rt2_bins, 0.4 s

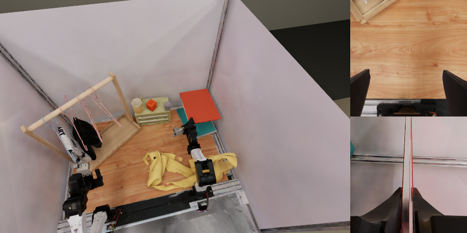R 463 -361 238, 100 -1 -5, 5 1 100, 10. L 173 303 282, 76 0 -65, 1 -100 0, 87. Camera -198 -96 1334, 54 -12 -83, -22 -98 0

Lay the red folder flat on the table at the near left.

0 128 128 128 129 127 128 255 128 128 128 128 128 128 1
